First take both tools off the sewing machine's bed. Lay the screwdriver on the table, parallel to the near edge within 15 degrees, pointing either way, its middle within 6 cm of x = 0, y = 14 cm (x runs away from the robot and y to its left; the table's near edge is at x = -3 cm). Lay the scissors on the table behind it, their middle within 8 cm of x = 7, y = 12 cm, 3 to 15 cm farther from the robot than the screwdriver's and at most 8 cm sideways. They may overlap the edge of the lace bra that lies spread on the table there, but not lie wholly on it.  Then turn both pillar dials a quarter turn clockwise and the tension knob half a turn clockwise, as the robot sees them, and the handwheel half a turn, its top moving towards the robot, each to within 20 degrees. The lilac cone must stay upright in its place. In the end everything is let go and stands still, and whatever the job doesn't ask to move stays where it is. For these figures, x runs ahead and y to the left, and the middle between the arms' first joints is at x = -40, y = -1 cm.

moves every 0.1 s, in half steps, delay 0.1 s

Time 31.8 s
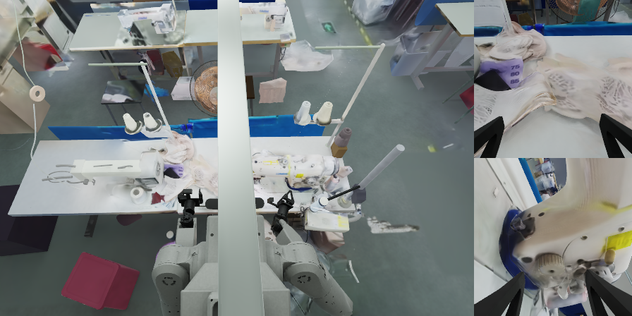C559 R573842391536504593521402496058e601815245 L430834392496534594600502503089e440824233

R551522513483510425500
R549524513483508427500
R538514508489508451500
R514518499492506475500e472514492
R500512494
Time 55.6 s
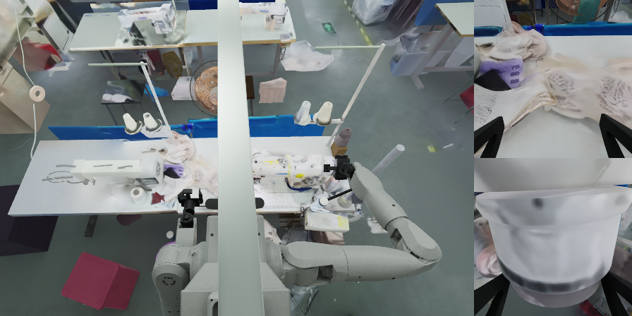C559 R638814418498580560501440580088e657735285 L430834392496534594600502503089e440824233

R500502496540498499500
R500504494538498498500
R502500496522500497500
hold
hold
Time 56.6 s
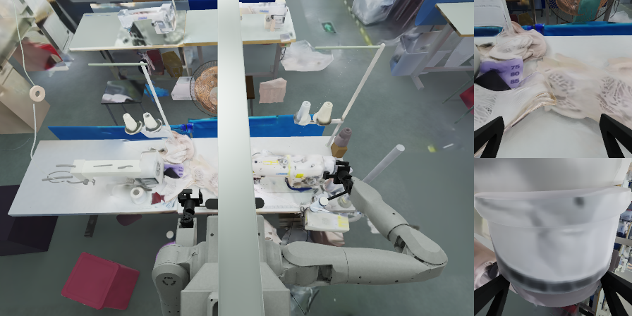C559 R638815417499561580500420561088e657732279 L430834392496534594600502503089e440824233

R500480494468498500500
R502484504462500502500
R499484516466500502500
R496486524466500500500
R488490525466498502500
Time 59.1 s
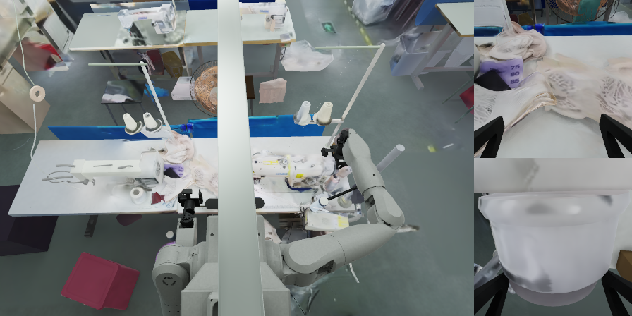C559 R638812423498600495500505600088e646748318 L430834392496534594600502503089e440824233

R504520494540498499492
R504520494540496499495
R504520496540496497492
R504516498542498497495
R504514498542498499495
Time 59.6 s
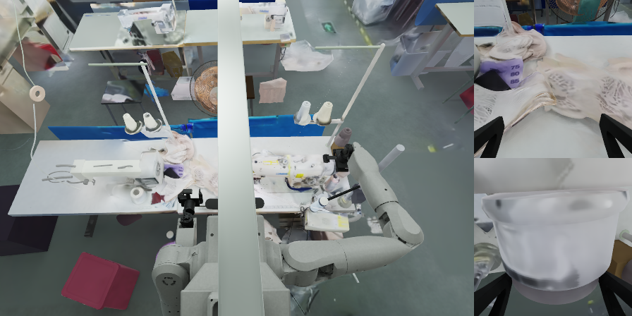C559 R638812420498597522501478597083e653743302 L430834392496534594600502503089e440824233

R504514500544498499492
R504514500544498497492
R502514502544498497492
R500500500500500500500
R500500500500500500504
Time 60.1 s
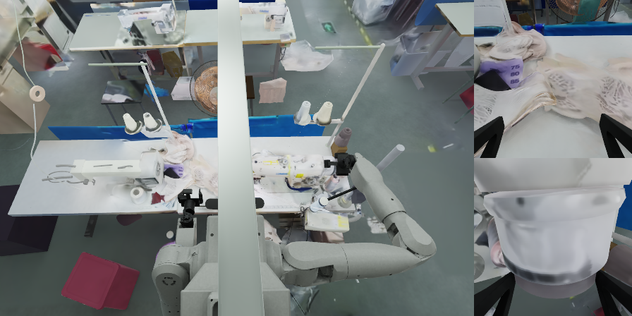C559 R638812418497591542501458591076e656738292 L430834392496534594600502503089e440824233

R500510500
R494508502
R496510498
R498506500
R500494498500500500510
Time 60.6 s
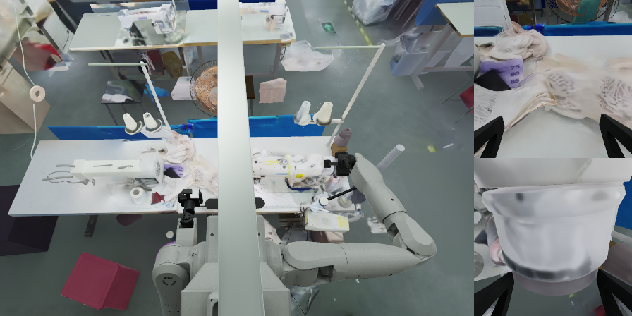C559 R639812419499591541501459591080e656738292 L430834392496534594600502503089e440824233

R498486494500500500510
R502494502486498499506
R503504510472496498500
R505504522466498498500
R488502527468498500500
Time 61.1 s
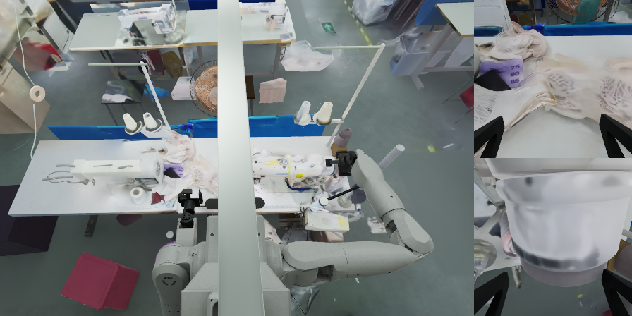C559 R641812417500596527500473596089e654740296 L430834392496534594600502503089e440824233

R482498525468498502500
R488498523468498502500
R490498523468498502500
R490500525468498500500
R490504523468498500500
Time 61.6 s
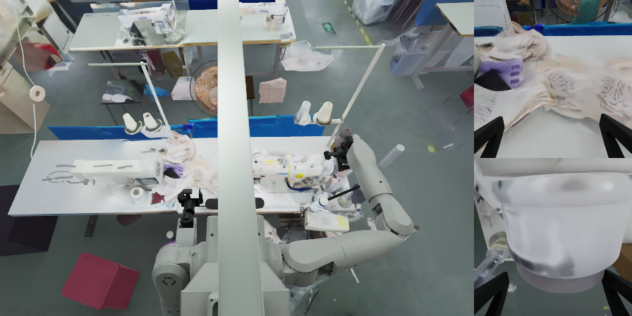C559 R640811420500600496499504600089e648747315 L430834392496534594600502503089e440824233

R488508523468500500500
R489518515482500501500
R491524507
R490528499
R494534500
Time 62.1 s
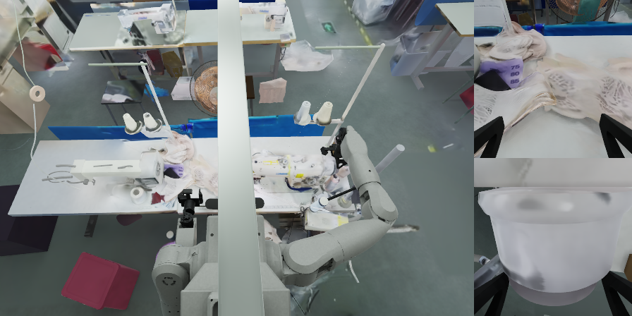C559 R638813423500598478498522598090e641751328 L430834392496534594600502503089e440824233

R498532500e504490498
R500526498e504488498
R500520502
R500520500518498499495
R500520498534498500495
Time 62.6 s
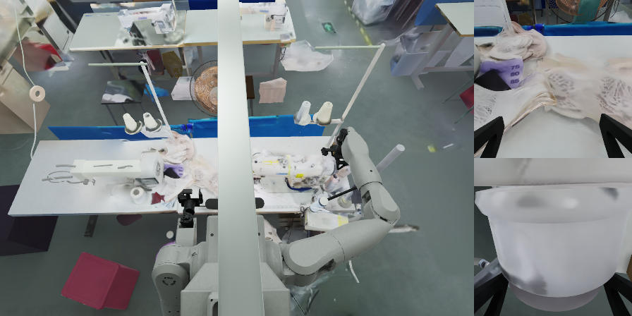C559 R639814423500598480499520598091e644748324 L430834392496534594600502503089e440824233

R494522500544498503495
R502520496542498501506
R500520498540498499500
R500518498540498499500
R498516498540498499500
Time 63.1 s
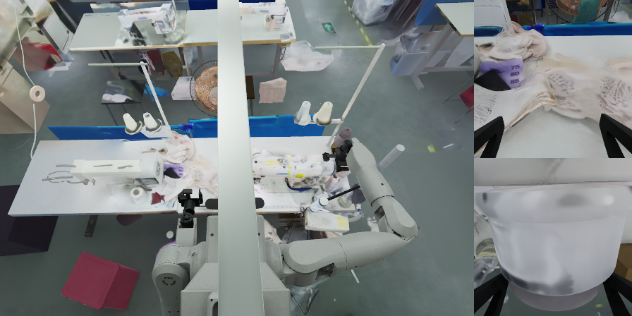C559 R639814421499599512500488599091e651744308 L430834392496534594600502503089e440824233

R498514498542498499500
R498512496542498499500
R500510496542498501500
R498510496540498501500
R498508494540498499500
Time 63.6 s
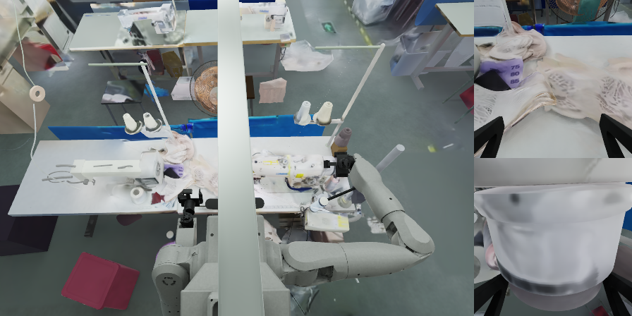C559 R639815420498590545500455590091e656738292 L430834392496534594600502503089e440824233

R498508496524500500500
R498506500508500499500
R498506502
R498506502
R498506502
R496506502
R498506502
R498506502
R498498496500498500509
R499490492
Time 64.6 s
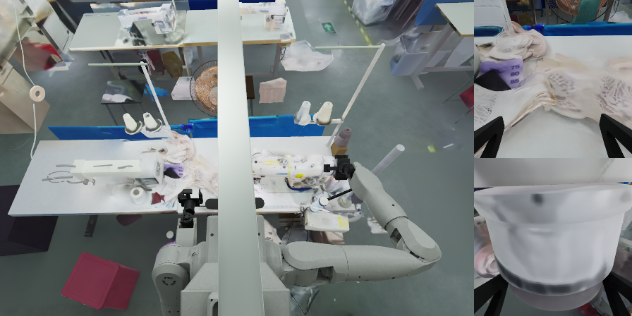C559 R639815419498582557500443582091e656736287 L430834392496534594600502503089e440824233

R503484492484500499500
R498478496470498500500
R498488502460500501500
R497492518464500500514
R492494524466498500500
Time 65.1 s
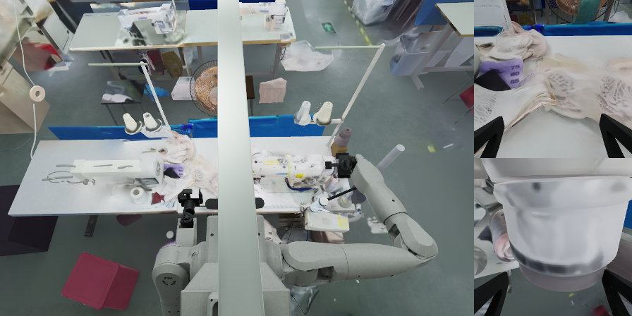C559 R640812417500594534499466594090e655738294 L430834392496534594600502503089e440824233

R490496523466498502500
R490496523466500502500
R490496523466500502500
R490498523466498502500
R490498523466498500500
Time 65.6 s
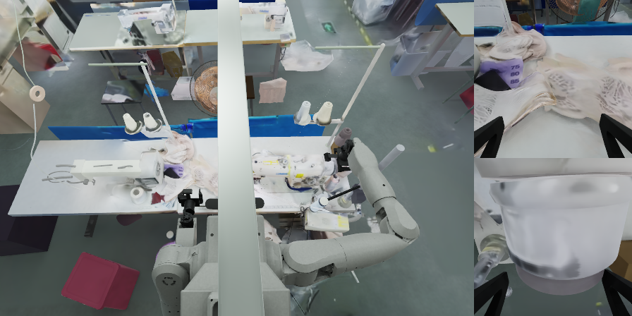C559 R640812420499600504499496600090e650745310 L430834392496534594600502503089e440824233

R492502524464498500500
R490506523464498502500
R491516515480500501500
R489520509
R490524501
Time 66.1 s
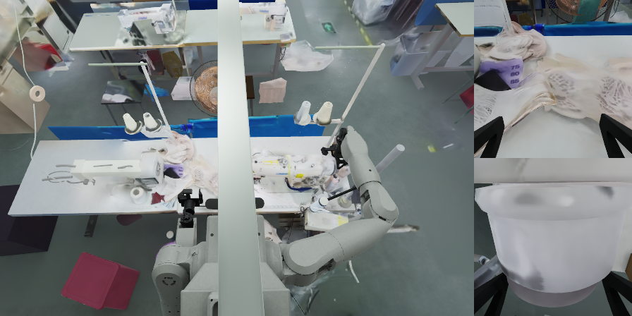C559 R639814423501597477498523597090e641750328 L430834392496534594600502503089e440824233

R494530500
R498528498
R500522500e504492496
R500518502e504490498
R500514502520498501495
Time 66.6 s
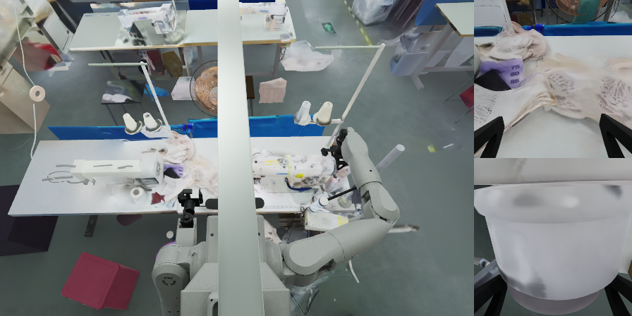C559 R639815423500597478499522597091e643749326 L430834392496534594600502503089e440824233

R498516500534498500495
R492516501544498503495
R500514498542498501506
R500514498540498501500
R498514498540498501500
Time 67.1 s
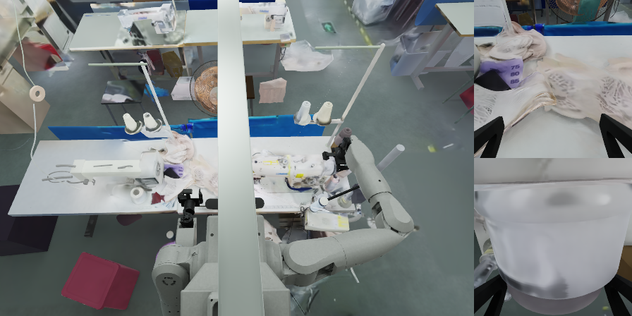C559 R639815422499600504500496600091e649745313 L430834392496534594600502503089e440824233

R498512498542498501500
R498508498542498501500
R498506496540498501500
R498506496540498501500
R498504494540498499500
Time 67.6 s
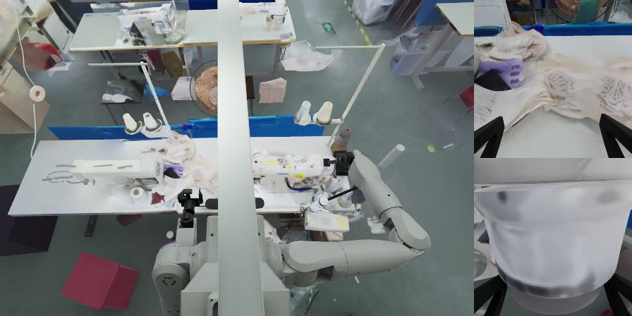C559 R639815420499593537500463593091e655740296 L430834392496534594600502503089e440824233

R499502492540498499500
R498502494524498500500
R498502496506498500500
R496504498
R496502498
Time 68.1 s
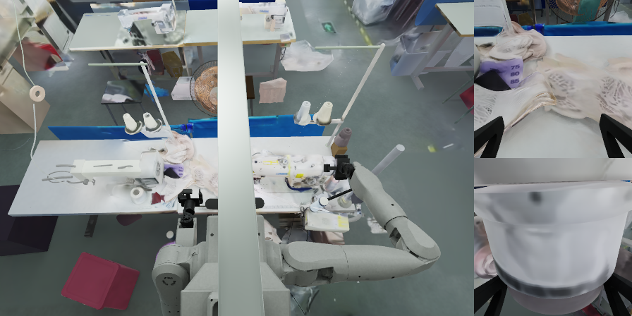C559 R639815420499583556500444583091e656736287 L430834392496534594600502503089e440824233

hold
hold
R498494494500498500509
R499486490
R497464482490514505500
R493444478481532515514
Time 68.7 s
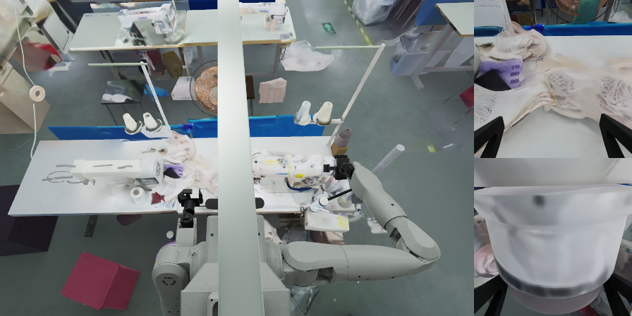C559 R639815419499584555500445584090e656736287 L430834392496534594600502503089e440824233

R497446490477540517500
R503452514481542513500
R506464530481544513500
R489474539481540517500
R487478543479540517500
